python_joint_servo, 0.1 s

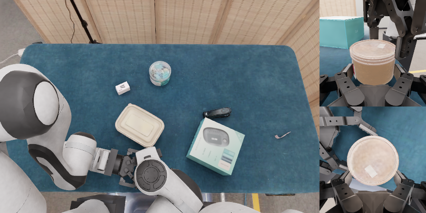R joints 43 -7 19 -171 9 164 -13, 158 22 58, -1 0 -100, 37 -93 0, 77. L joints 8 32 -1 -160 -78 108 147, 185 58 24, -14 -96 -24, -99 14 0, 73. Camera 143 3 845, 36 2 -93, 6 -100 0
right.servo_j([0.753, -0.121, 0.337, -2.985, 0.151, 2.860, -0.228])
right.gripper.move(0.077)
left.servo_j([0.146, 0.551, -0.023, -2.798, -1.356, 1.876, 2.566])
left.gripper.move(0.073)

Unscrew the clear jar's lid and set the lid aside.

right.servo_j([0.772, -0.130, 0.304, -2.999, 0.144, 2.873, -0.444])
right.gripper.move(0.037)
left.servo_j([0.147, 0.563, -0.020, -2.791, -1.348, 1.875, 2.564])
left.gripper.move(0.033)
